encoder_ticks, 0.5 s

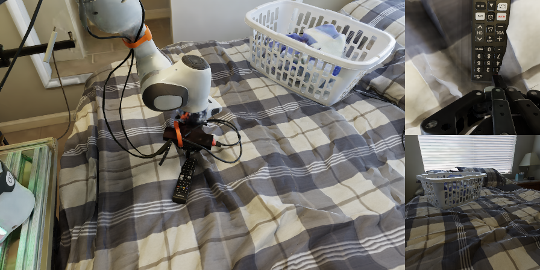R joints 17 31 -7 -129 16 157 -65, 504 71 101, -7 3 -100, -87 49 7, 0. Camera 341 -492 779, 25 66 -71, 94 -33 2
2237,2404,1969,578,2235,3839,1308,0

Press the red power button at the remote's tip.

2252,2425,1952,593,2222,3836,1327,0
